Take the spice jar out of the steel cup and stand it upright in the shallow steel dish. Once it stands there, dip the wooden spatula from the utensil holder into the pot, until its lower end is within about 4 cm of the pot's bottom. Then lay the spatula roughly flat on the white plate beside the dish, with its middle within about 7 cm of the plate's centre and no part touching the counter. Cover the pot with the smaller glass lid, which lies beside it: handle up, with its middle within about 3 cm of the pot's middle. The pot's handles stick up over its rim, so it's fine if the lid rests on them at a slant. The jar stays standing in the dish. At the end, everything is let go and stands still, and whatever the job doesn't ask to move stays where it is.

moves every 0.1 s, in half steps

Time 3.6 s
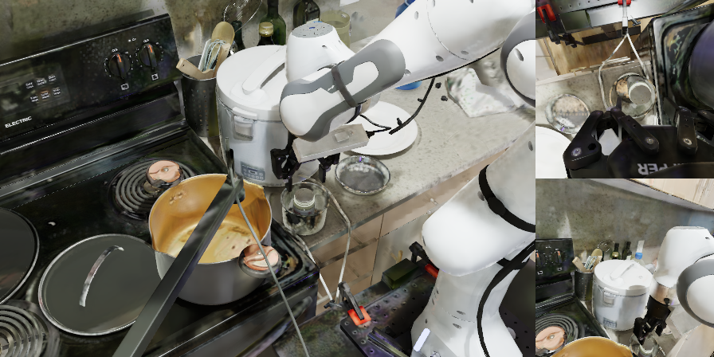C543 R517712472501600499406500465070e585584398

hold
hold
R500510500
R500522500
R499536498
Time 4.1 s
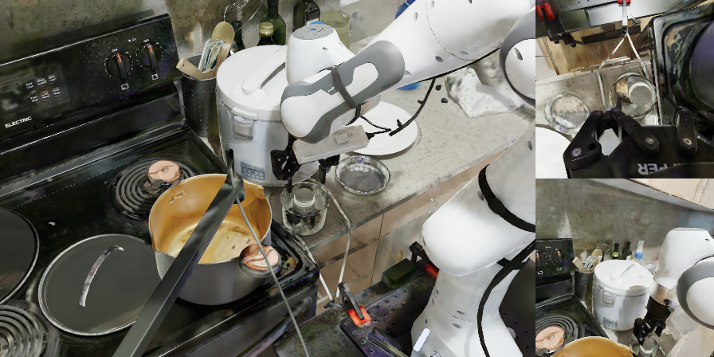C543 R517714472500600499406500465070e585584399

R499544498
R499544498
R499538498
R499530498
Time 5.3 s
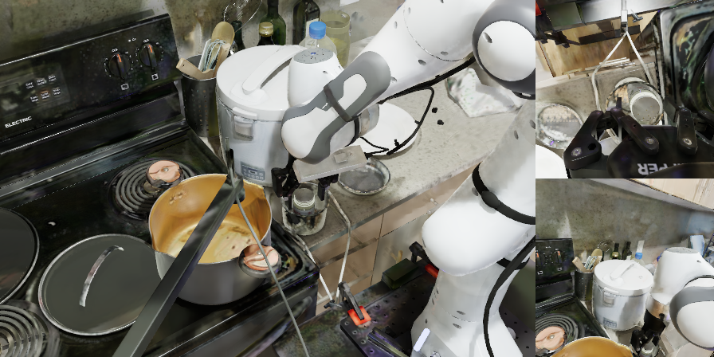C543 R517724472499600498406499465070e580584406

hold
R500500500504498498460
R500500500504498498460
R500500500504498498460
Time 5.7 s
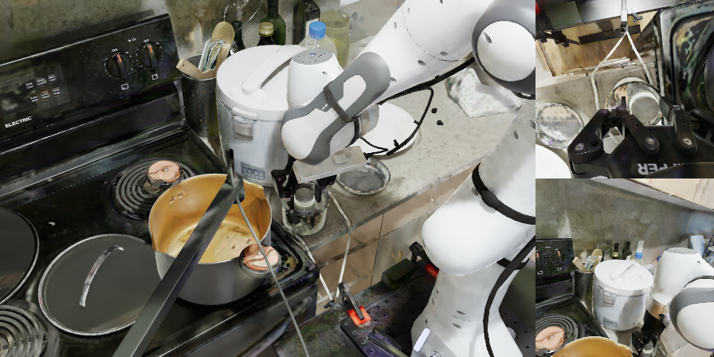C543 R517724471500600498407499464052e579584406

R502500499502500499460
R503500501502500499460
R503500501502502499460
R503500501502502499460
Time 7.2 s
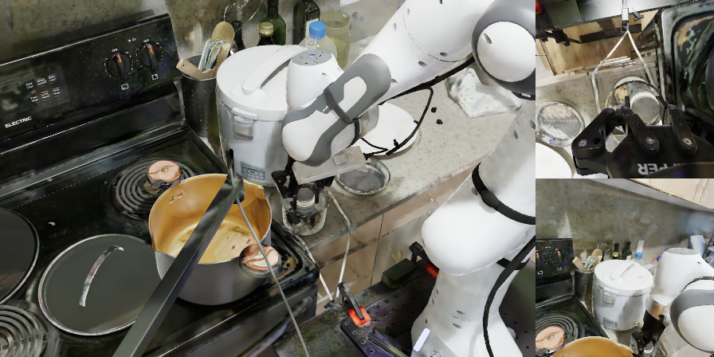C543 R517724472500600499407500464046e580584405

R503422510
R504378516
R514360533
R524360548
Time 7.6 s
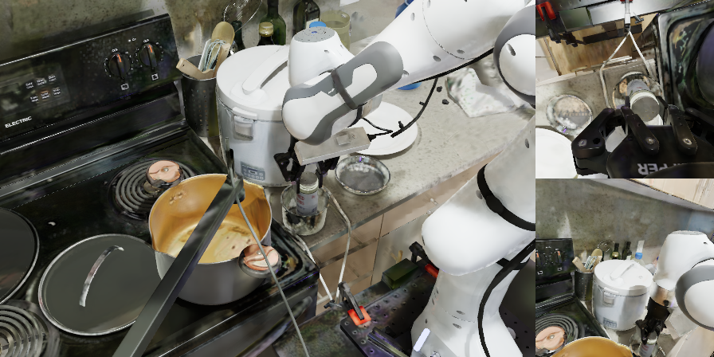C543 R519712475501600500406500466046e585584399

R542396559
R556434568498494501490
R561462569497492499490
R563482573496492497490
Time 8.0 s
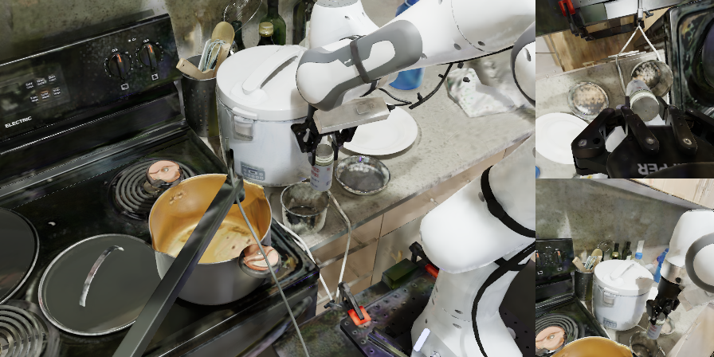C543 R528703483499600501406499467046e589584394

R561492574496492497490
R558498576496492497490
R555504579496492497490
R555508584497494499490
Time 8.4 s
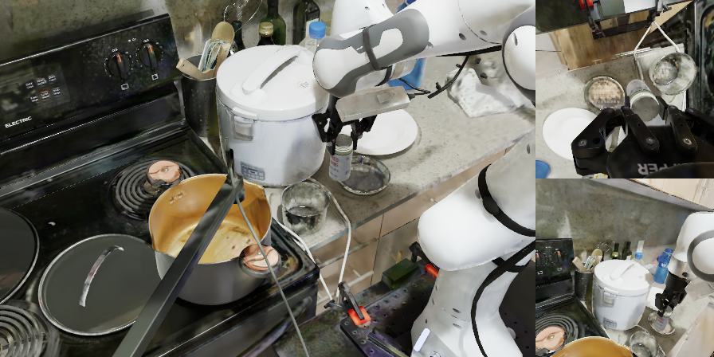C543 R538704492500600500406500466046e588584398

R554510586497494499490
R552524586499492498490
R549536585499492498490
R547546581499492498490
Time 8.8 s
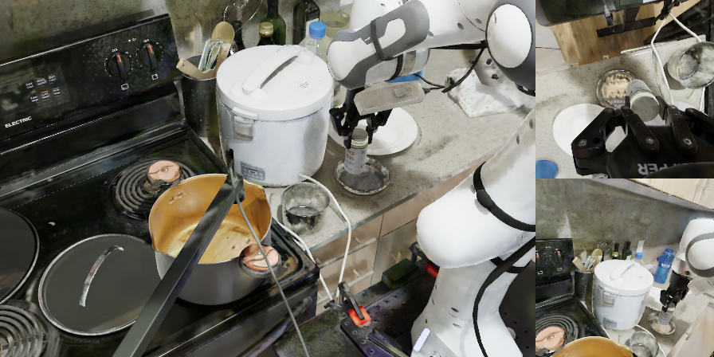C543 R547708501500600499406499466046e587584404

R536540569499492498490
R526544559499494498490
R515544549500494500490
R509542541500494500490
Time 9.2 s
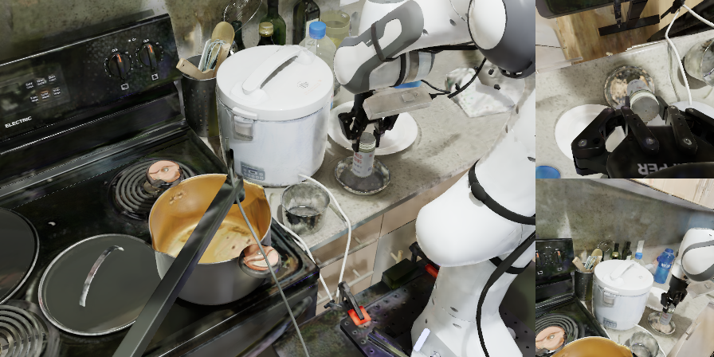C543 R552715506500600499406499466046e584584412

R507538537500492500490
R505532534500494500490
R504524532500494500490
R503520530
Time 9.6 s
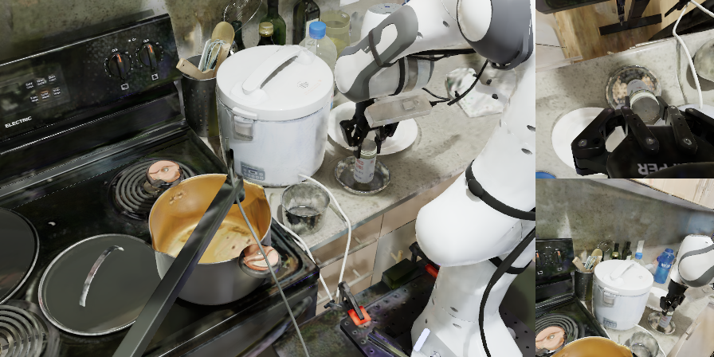C543 R554721508500600499406499466046e583584417

R500516530
R499510528
R497510527
R497510527
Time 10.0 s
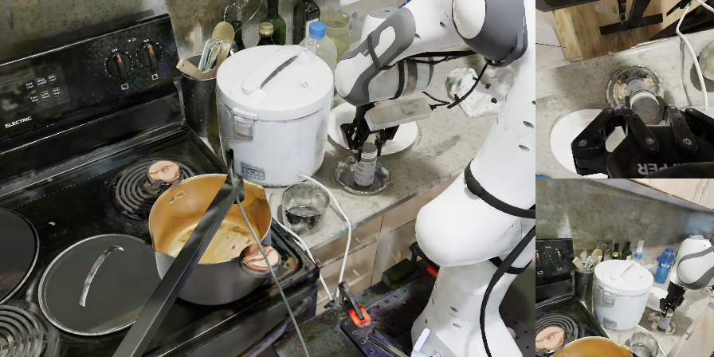C543 R554723508500600499406500465046e582585420

R496510525
R497506524
R497502524
R497500524
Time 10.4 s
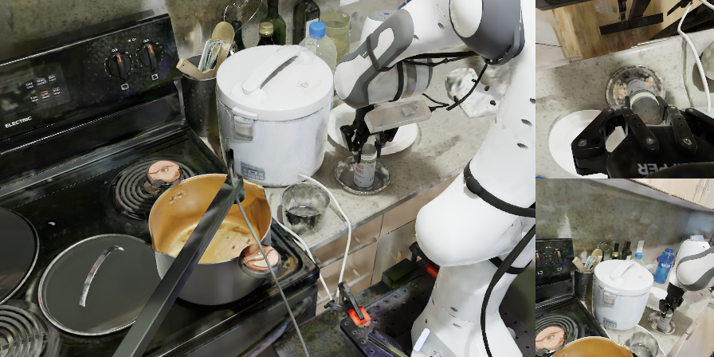C543 R554724508500600499406500465046e581585421

R497498524
R496498523
R495500521
R496500514
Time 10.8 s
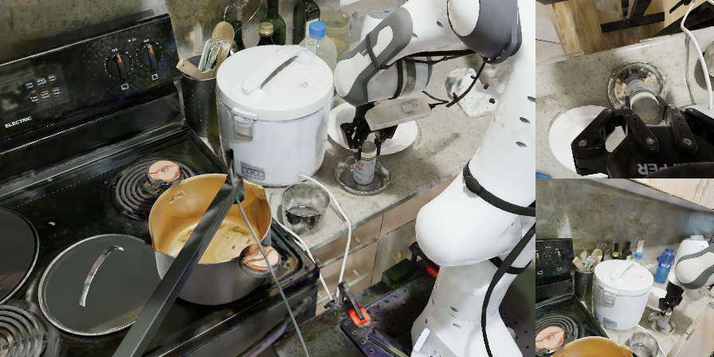C543 R554724511500600499407500464046e581585422

R495500507
hold
R496498497
R499498494
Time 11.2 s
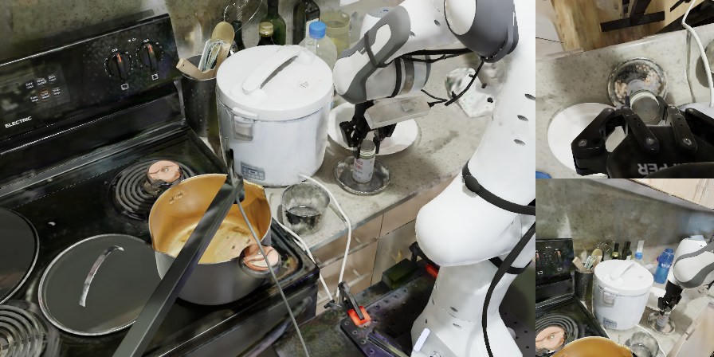C543 R554724512500600499407499463046e581586423

R499498494
R499498494
R499498494
R499498494
R499498494
R499498494
R501498493
R502498495
R502498495
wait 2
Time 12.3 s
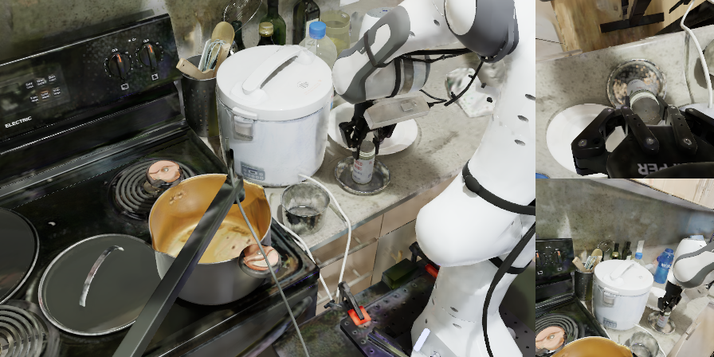C543 R554724512500600499407499463046e580586423

hold
hold
R500498500502500499522
R500498500502500499522
R500498500502500499522
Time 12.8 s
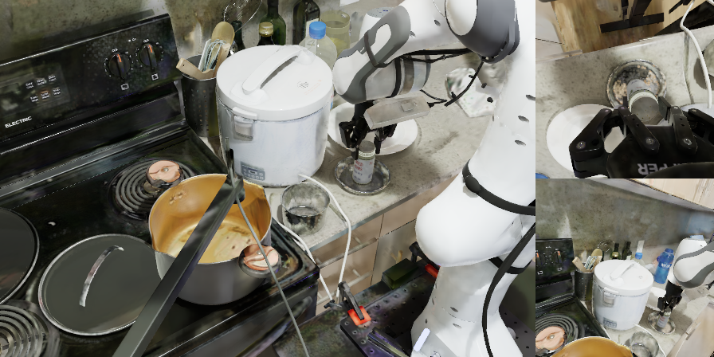C543 R554724511500600499407499463057e581585423

R501500502502500499516
R502502499500500500506
R503504501
R501504502
R501504502
R501502502
R501502502
R502502504
R502502504
R499474503
R499444503
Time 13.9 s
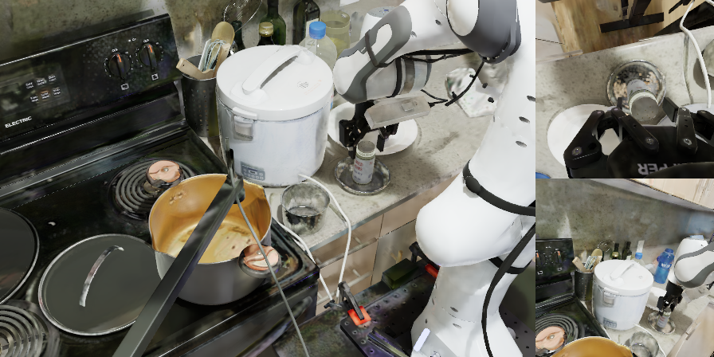C543 R554723511500600499407499463068e581585421

R475404488505496493500
R452372476509492488500
R425360459514488483500
R408362445516484480500
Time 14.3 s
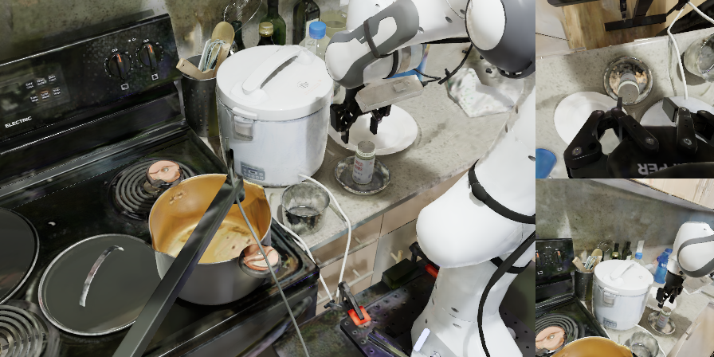C543 R547708509504600503409505459068e584584411

R405368443517484477500
R407374444519484476500
R406380454519484476500
R404386462519484476500
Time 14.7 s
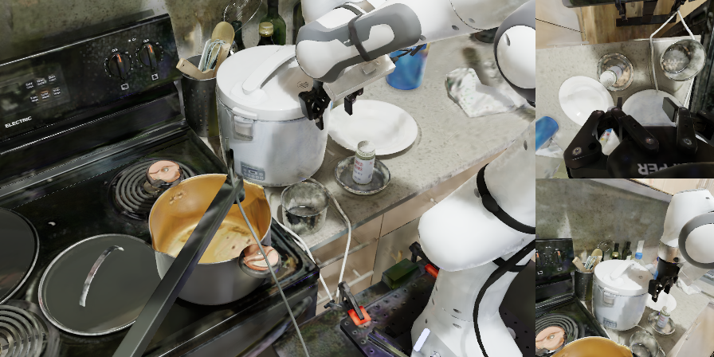C543 R531690500514598513415519451068e586584398

R395396476519486476500
R388406487519486476500
R391426501515488478482
R395446512513490479482
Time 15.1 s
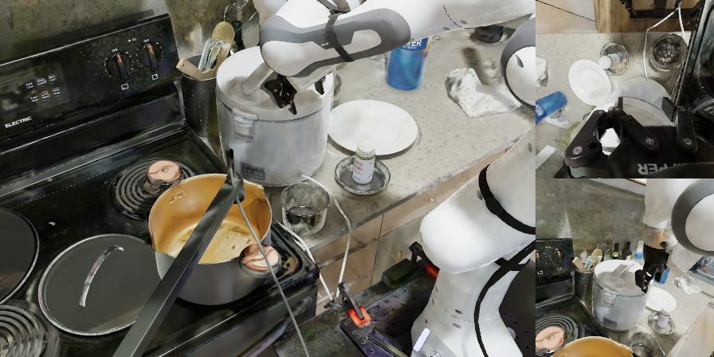C543 R516675496522594525422532447061e584584397

R401462523510492481484
R398474531508492482494
R396480535506494483500
R394482536507494484500
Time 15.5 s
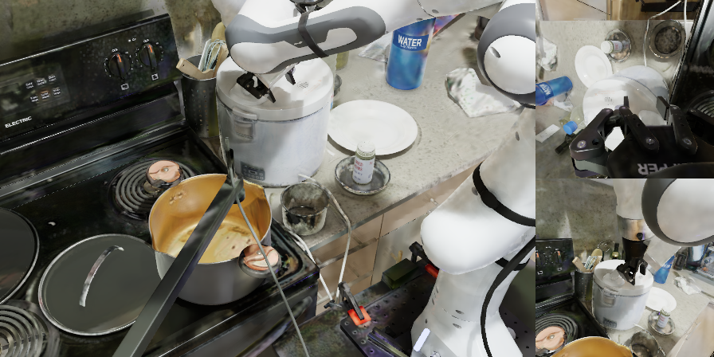C543 R503670498528590533427542446050e578584404

R391486539507494484500
R390488540507494484500
R391490539507494484500
R390492540507496487500
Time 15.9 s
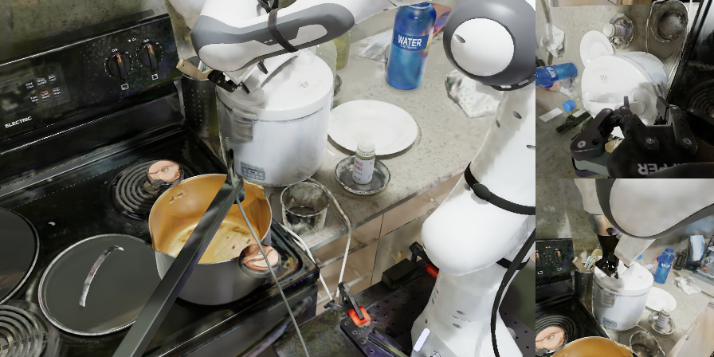C543 R490667503532586539433550445050e569586415

R388494541507496487500
R390494540507496487500
R388494541507496487500
R388494541507496487500
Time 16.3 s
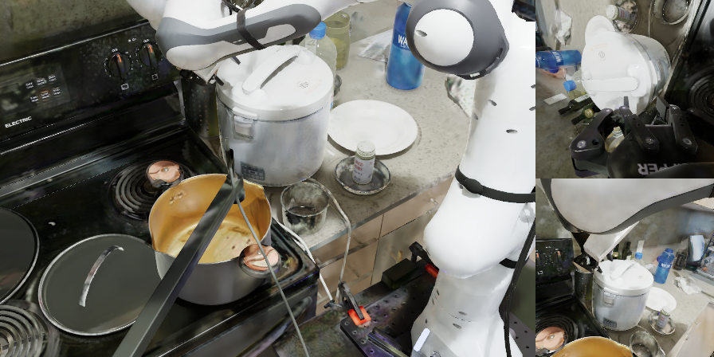C543 R476665508536582545439557445050e559590425

R390494540508496489500
R391496539508496489500
R398498535506496490500
R408500532504498491500
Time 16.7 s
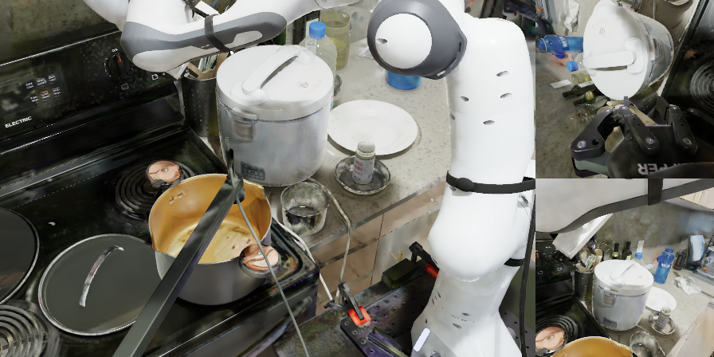C543 R463663512538577552444564447050e548597432

R422502529502498492500
R440502524501500493500
R451502523501498493500
R459502520499498494500
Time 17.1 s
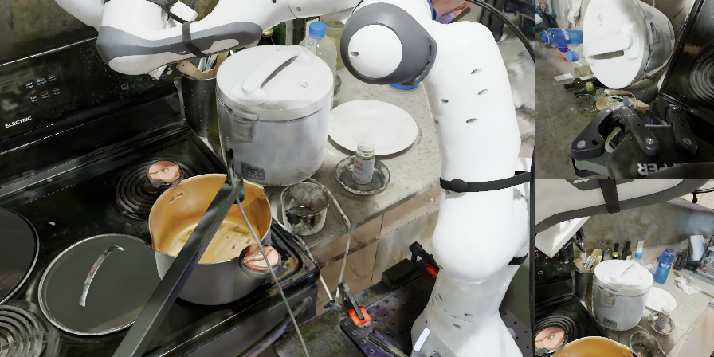C543 R455662515539574554446566448050e540604436

R465502519499498494500
R470502516498498492500
R472502515498498492500
R474504514499498494500
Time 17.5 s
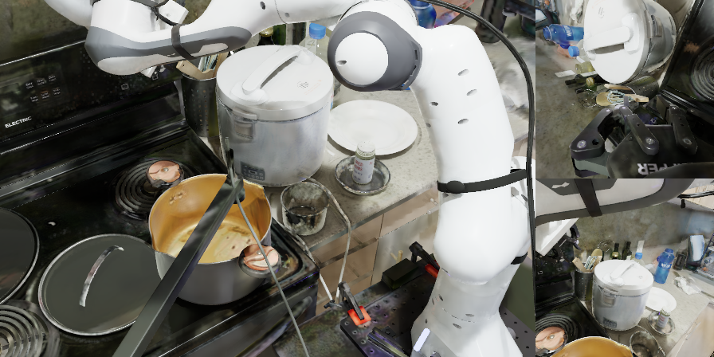C543 R451662516540573555448568448050e536607436

R474504514499498494500
R477506513499498494500
R483506511497498495500
R489506509
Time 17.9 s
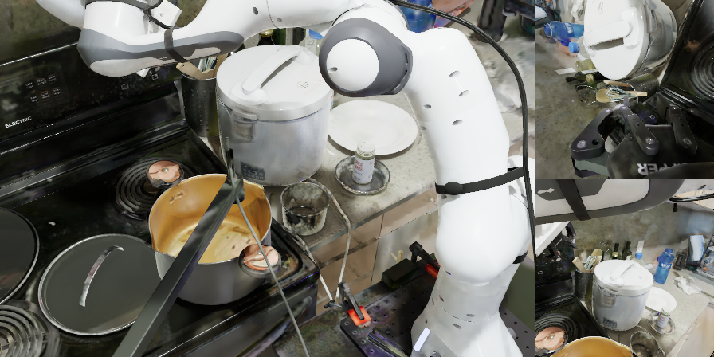C543 R449662517540572556449569448050e533610437

R493506508
R495506507
R497506506
R496506505
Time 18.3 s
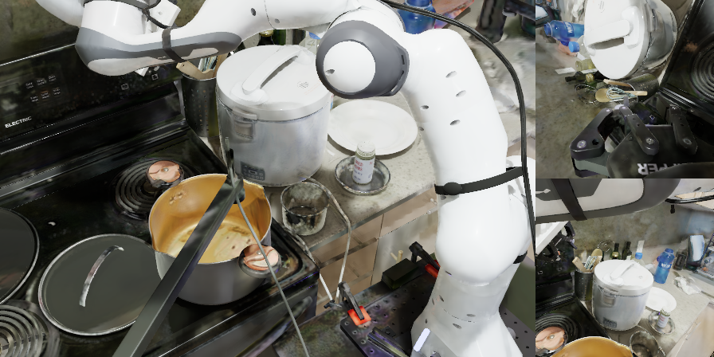C543 R448662518541572556449569448050e532611437

R497506504
R496502502
R498500501
hold
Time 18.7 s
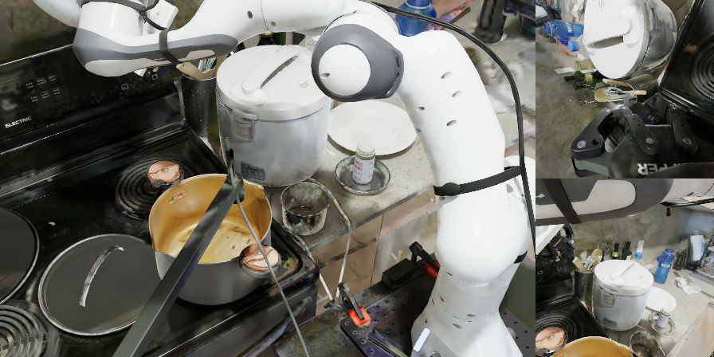C543 R448663518541572555450569447050e531613438

hold
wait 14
R507508505
R513516511
R518528520
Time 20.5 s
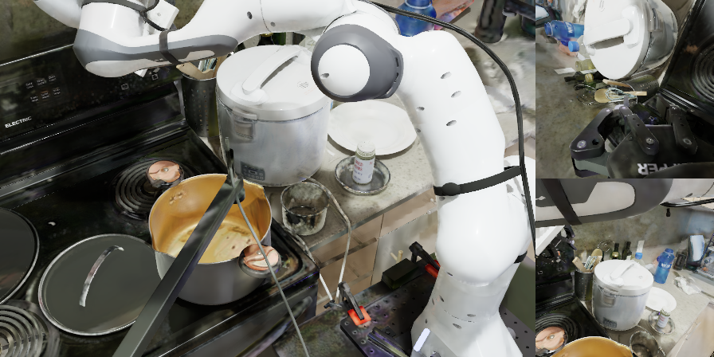C543 R449664519542572555451569447050e531613438

R521534525
R519534526
R517530523
R513522516
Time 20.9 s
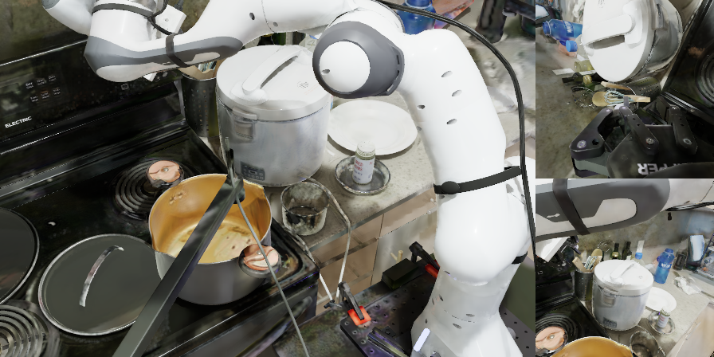C543 R452669522543572555452570447050e532612440

R508514510503500505500
R506510506503500505500
R504512507501500506500
R505514509501500506500
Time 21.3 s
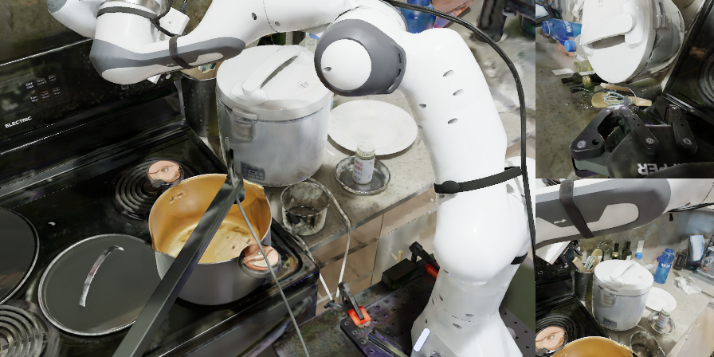C543 R453670523543572555452570447050e533612440

R506516511501502506500
R506514511502502508500
R503510505502500508500
R499506503501500506500
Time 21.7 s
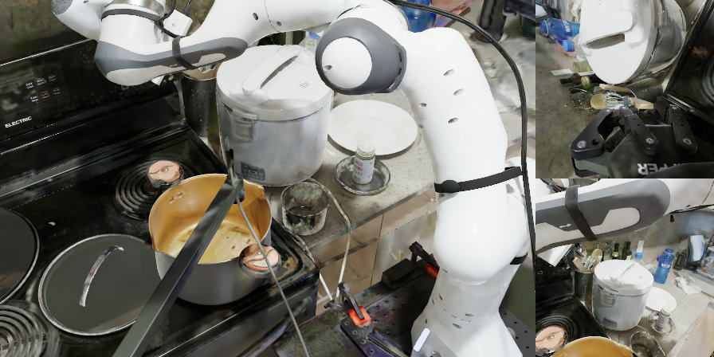C543 R454672525543572555452570447050e534612441

R500502500501500506500
R497500499501500506500
R497502499501500506460
R499502498501500506460
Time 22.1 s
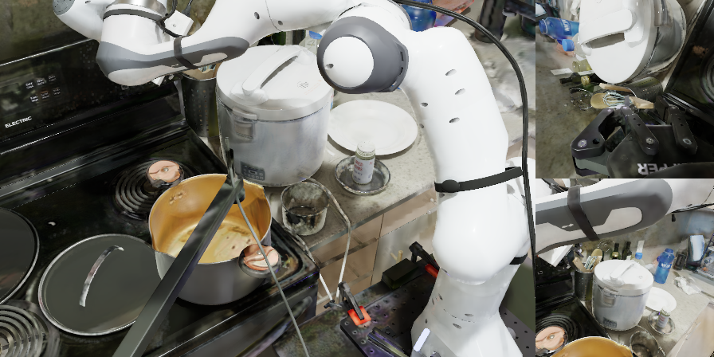C543 R454672525542572555451569447042e534611441

R499502498500502504460
R501502497499502503464
R498502496498500501473
R498502496498500501479
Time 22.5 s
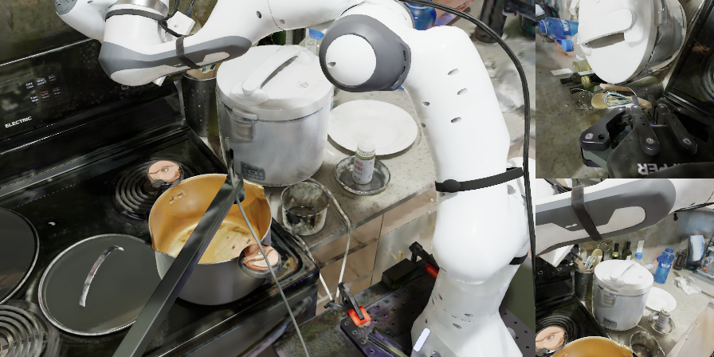C543 R454672525541572556450569448021e535610440

R498502496498500501479
R498502496498500501479
R498502496
R498502496
R498502496
R498502496
R498502496
R498502496
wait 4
R498496492
R496488484
R493470463
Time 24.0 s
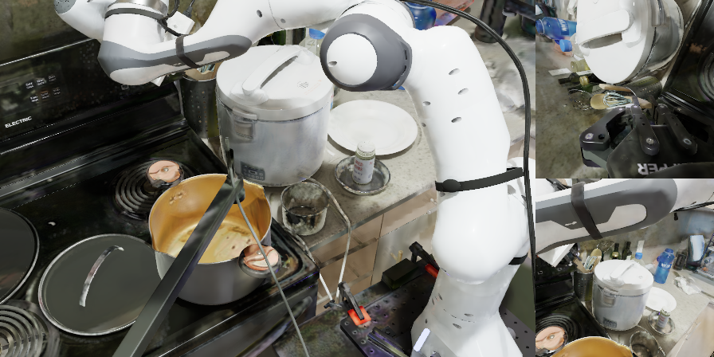C543 R453672524541573555450568447021e535610440

R492450445
R493432429
R492420420
R492416415
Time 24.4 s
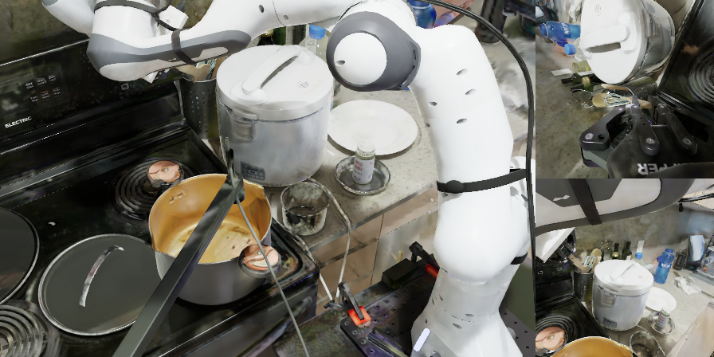C543 R451664514540573555450568446021e536607436

R494418414501502497490
R503416409493504499490
R509416404485506501490
R519412394475506505490
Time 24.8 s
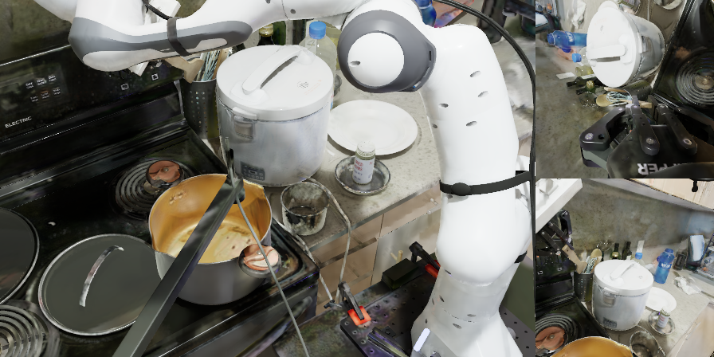C543 R451652499540576552448565444021e538603430

R526408385470504507490
R533400386467502507490
R538394387467500507490
R542398390465500508490
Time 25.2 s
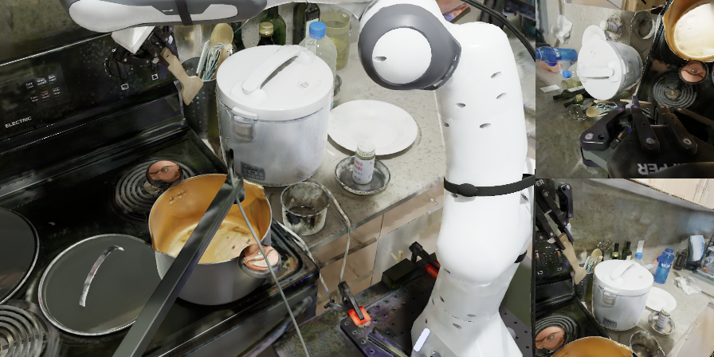C543 R455640479536586537444551435021e543598426

R545404391464500509490
R548422405464500509490
R551438422465500508490
R551450435469500506490
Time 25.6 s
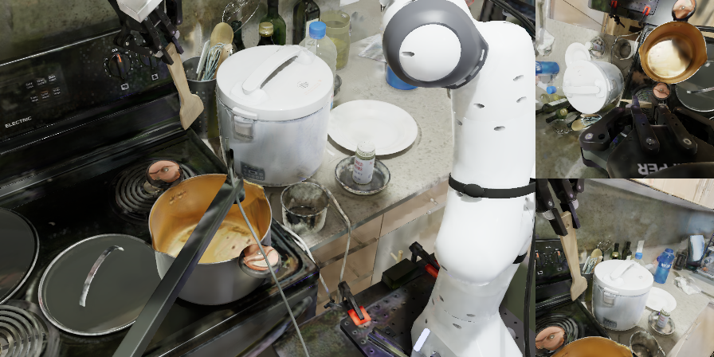C543 R460629461530593519441534427021e549593422

R557466441469500506490
R563478440469500506490
R569486439469500506490
R574504443469500506490
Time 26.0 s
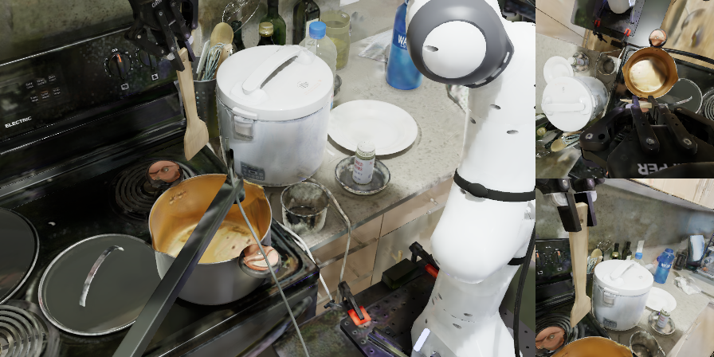C543 R467626449526596500438517423021e557589418

R574522448470500507490
R573538455471500509490
R562560475476500511490
R551578493482500510490
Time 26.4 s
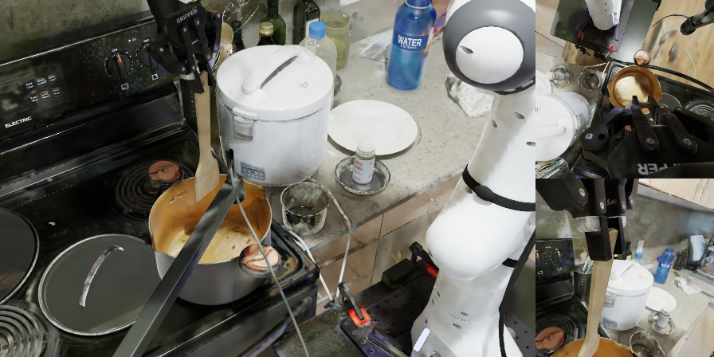C543 R475631439523596483437501422021e567586412

R542590502486500508490
R533594507488498507490
R525586512490498508490
R519572514493498508490
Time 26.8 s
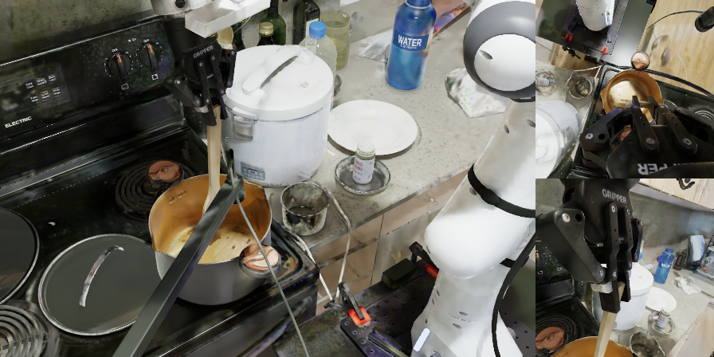C543 R478646438521595475436494423021e572584407

R515554515495498507490
R512536514497496506490
R509524513498496505490
R508516514499496507490
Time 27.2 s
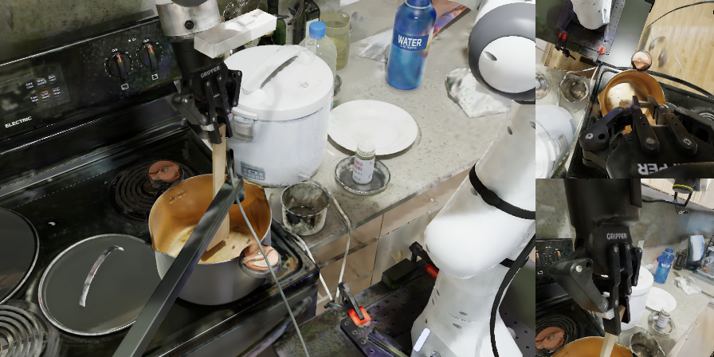C543 R480654438520594472436491424021e573584406

R506512515501496506490
R506510515501496506490
R504508516500496504490
R503508514498496505490
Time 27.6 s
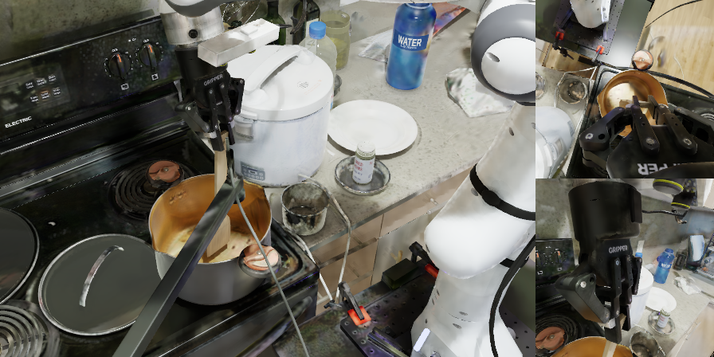C543 R480657438519594471436490424021e574584405

R501506515498496505490
R500502516501496506490
R500496516501496506490
R500490516503494505490
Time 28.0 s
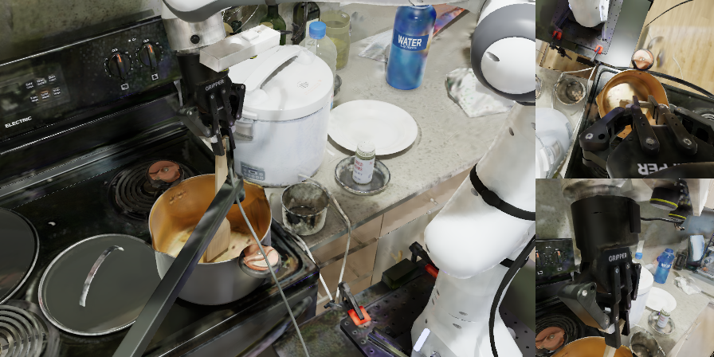C543 R480660438519594470435489424021e574584405

R500488516503494505490
R500486516503494505490
R500488516502496504490
R501488513
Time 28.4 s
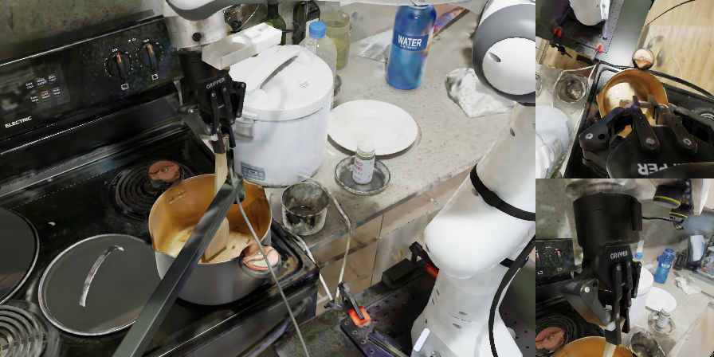C543 R480659439518594471436488424021e574584405

R499492510
R498494505
R497496504
R497498504
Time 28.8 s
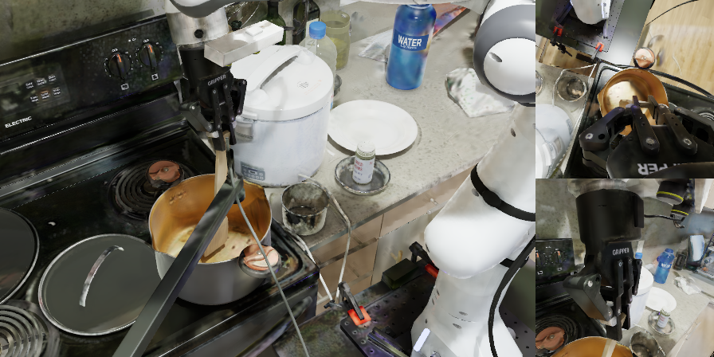C543 R481658439517594471437488423021e575584405

R497498504
hold
hold
hold
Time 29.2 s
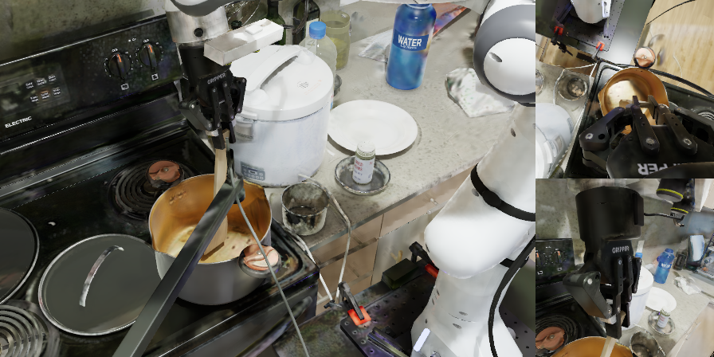C543 R480658440517594472437488423021e575584405

hold
hold
hold
hold
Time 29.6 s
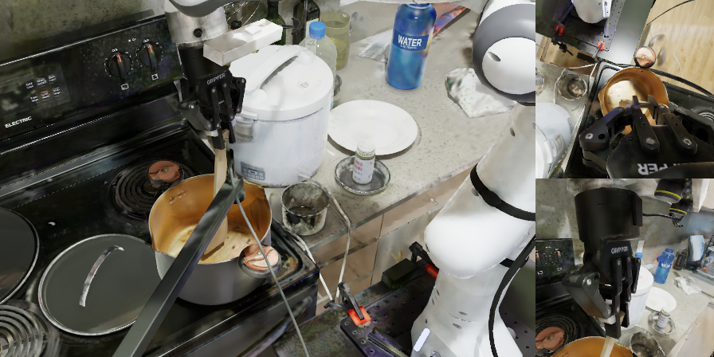C543 R480658440517594472437488423021e574584405

hold
hold
hold
hold
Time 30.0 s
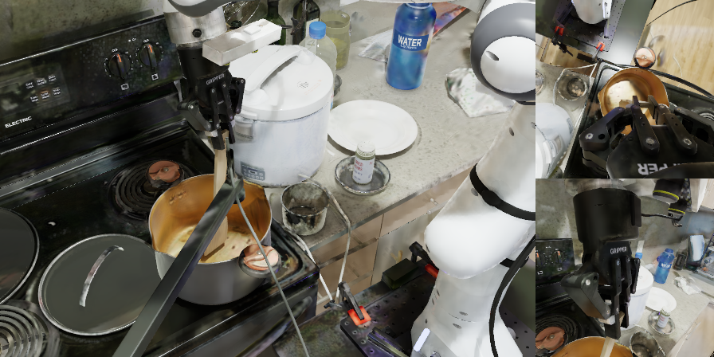C543 R480658440518594471437488423021e574584406

hold
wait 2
R508482498
R513466499
R530422500
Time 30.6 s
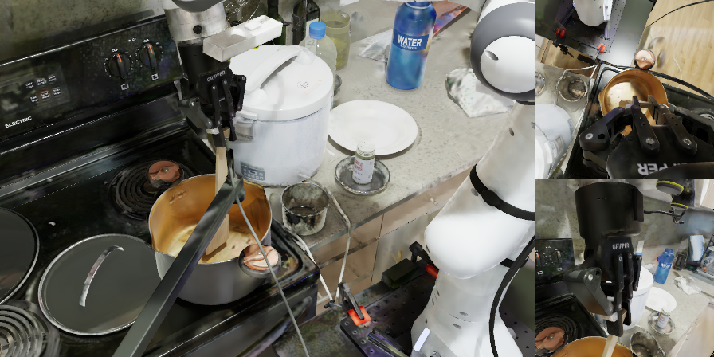C543 R481656440519594471437488423021e574584405

R543384499
R557358500505502504490
R566346500506502506490
R578366509507502508490
